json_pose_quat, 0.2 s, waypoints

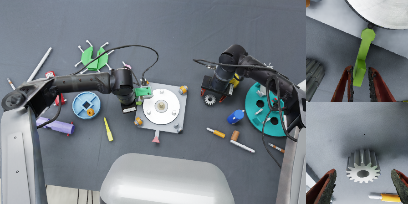R 467 -162 40, -25 7 -96, -21 -98 -1, 62. L 416 143 36, 2 0 -100, -95 -33 -2, 17. Camera 159 23 1027, 26 3 -96, 10 -99 0
{"right": {"position": [0.467, -0.162, 0.040], "rotation": [0.019, -0.986, 0.105, 0.131], "gripper": 0.062}, "left": {"position": [0.416, 0.143, 0.036], "rotation": [0.005, -0.814, 0.581, -0.006], "gripper": 0.017}}

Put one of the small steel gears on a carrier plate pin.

{"right": {"position": [0.466, -0.162, 0.035], "rotation": [0.019, -0.986, 0.105, 0.130], "gripper": 0.063}, "left": {"gripper": 0.016}}
